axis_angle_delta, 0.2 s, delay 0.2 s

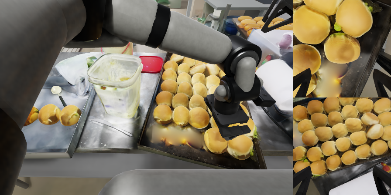R 523 -293 348, 21 36 -91, 87 -50 0, 89. L 315 -166 128, 2 -26 -97, -100 -8 0, 89. Base. Camera 65 61 500, 70 0 -71, 0 -100 0

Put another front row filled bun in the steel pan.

right position: 0.0 0.0 0.0; rotation: -0.83 -0.46 -0.33 0.1
left position: 0.0 -1.2 0.1; rotation: 0.51 -0.78 -0.37 0.5; gripper: 9.0
base: 0.0 0.0 0.0
